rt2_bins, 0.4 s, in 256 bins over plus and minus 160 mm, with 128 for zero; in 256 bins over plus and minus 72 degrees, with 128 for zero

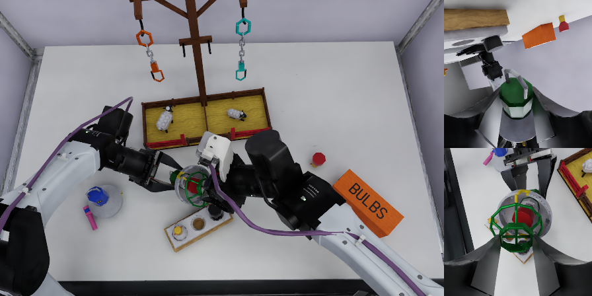R 255 5 212, 19 85 -50, 94 -30 -16, 41. L 299 76 126, -10 -77 -64, 91 -34 26, 36. Camera 68 -35 899, 37 2 -93, 0 -100 -2

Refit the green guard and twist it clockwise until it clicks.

0 128 128 128 128 128 128 255 128 128 128 128 128 128 255
